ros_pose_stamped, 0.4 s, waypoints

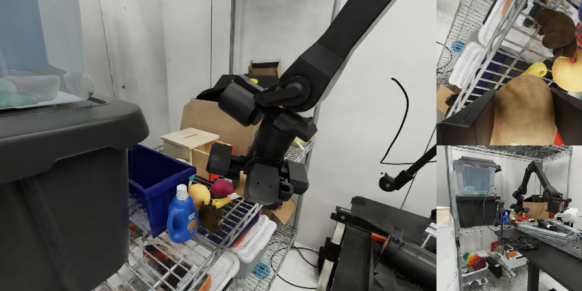R 452 -15 109, 41 -21 -89, 78 58 22, 36. Camera 256 324 357, 59 -72 -37, -77 -64 2
pose: {position: {x: 0.4525, y: -0.0145, z: 0.1094}, orientation: {x: 0.456, y: 0.858, z: 0.003, w: 0.235}}
gripper: {position: 0.0364}

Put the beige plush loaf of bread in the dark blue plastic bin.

pose: {position: {x: 0.4550, y: -0.0176, z: 0.1294}, orientation: {x: 0.455, y: 0.859, z: 0.002, w: 0.235}}
gripper: {position: 0.0302}
